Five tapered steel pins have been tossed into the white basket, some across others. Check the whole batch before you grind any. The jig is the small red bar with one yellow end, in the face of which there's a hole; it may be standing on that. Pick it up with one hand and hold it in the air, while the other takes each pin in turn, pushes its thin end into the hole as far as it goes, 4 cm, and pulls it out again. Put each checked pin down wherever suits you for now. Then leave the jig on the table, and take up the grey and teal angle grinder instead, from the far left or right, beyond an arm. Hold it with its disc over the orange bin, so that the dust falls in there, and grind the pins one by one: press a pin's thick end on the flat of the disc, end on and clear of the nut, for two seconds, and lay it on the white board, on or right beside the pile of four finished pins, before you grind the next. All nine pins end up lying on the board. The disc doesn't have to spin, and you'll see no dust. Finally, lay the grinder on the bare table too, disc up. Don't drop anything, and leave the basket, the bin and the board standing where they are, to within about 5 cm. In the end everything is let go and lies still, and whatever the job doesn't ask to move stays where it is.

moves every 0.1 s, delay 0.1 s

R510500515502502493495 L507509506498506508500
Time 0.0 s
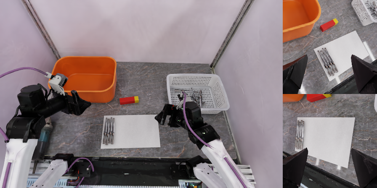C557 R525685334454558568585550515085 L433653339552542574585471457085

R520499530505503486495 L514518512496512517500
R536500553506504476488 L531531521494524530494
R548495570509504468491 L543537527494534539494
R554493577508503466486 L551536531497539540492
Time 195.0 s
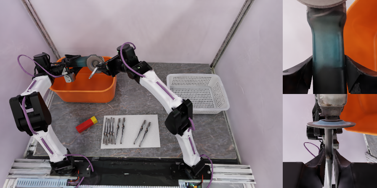C557 R444650385424541550523590462014 L414667410589510545507594466056

R502504502 L504497495501503498490
R502502502 L504494496502503499490
R503500501 L504491496503504499490
R503500501 L504491496503504499490
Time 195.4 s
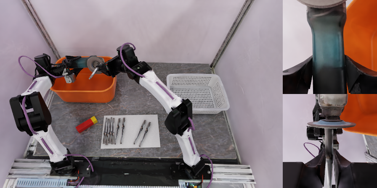C557 R444651385424541550523589461014 L414669410588510546508593464056

R503500501 L504491496503504499490
R502500501 L504491496503504499490
R502500501 L504491496503504499490
R502500501 L504492496502504499490
R502500501 L504493496502504499490
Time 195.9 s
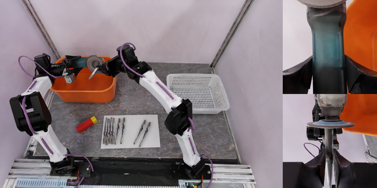C557 R444651385424541550523589461014 L414668410588510546507594466056

R502500501 L504493496501504499490
R502500501 L504493495501504499490
R502500500 L504493495501504499490
R502500501 L504493496501504499490
R502499501 L504492496501504498490
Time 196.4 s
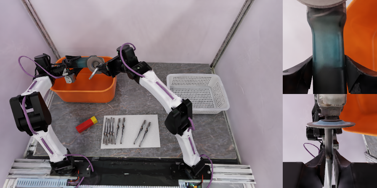C557 R444652385424542550523589461014 L414668410588510546507594465056

R501498501 L504492496502504498490
R501498500 L504493495501504498490
R499494490 L504493495501504498490
R498489480 L504493495501504498490
R495485467 L505493495501504498490
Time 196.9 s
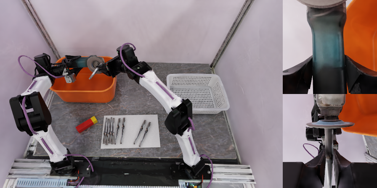C557 R444652385425542551524589461014 L414668410588510546507594466056

R493479454501498500490 L505495494501504498490
R492472452502495502490 L505496494501504498490
R491465452502492505490 L505496494501504498490
R488461457503490508490 L504497495501503499490
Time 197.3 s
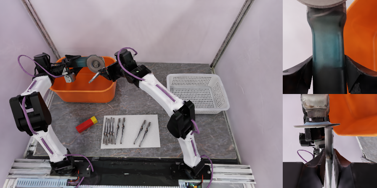C557 R447656382433549555527586457014 L414667410589510545507594466056

R488462462503489509490 L503498496
R487465466503489509490 L502499497
R486467468502488509490 L502500498
R485467468502488509490 L501501498
